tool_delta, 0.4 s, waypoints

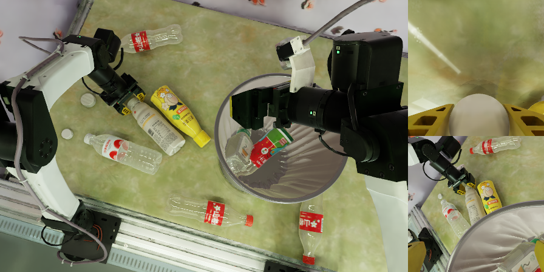R 92 434 181, -63 66 42, 78 48 40, 92. L -205 742 286, 32 93 -18, 70 -10 71, 38. Camera 773, 1 97 25, 100 -1 0

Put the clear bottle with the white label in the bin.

R518491493504507484501 L479501449500500500476
